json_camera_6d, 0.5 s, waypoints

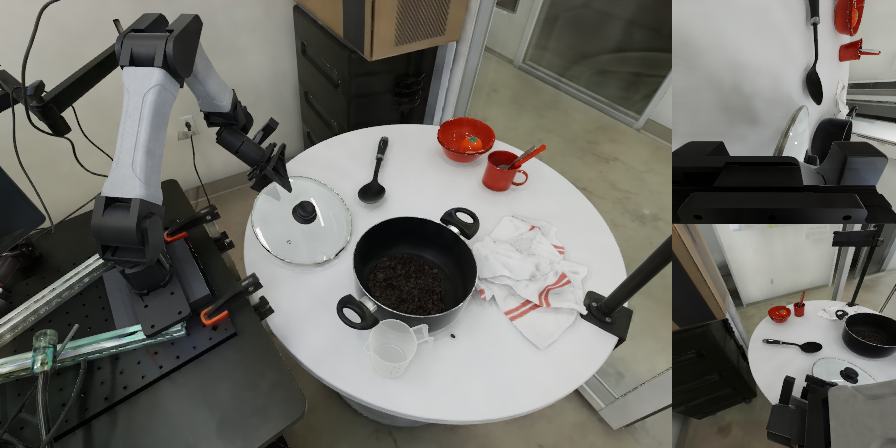R -134 -77 907, 74 54 40, 62 -33 -71, 51. Camera 697, -3 -67 -74
{"arm": {"position": [-0.134, -0.077, 0.907], "rotation": [0.246, -0.773, 0.584, 0.624, -0.334, -0.706], "gripper": 0.051}}

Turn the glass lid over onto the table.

{"arm": {"position": [-0.157, -0.063, 0.953], "rotation": [0.279, -0.784, 0.555, 0.736, -0.196, -0.647], "gripper": 0.066}}
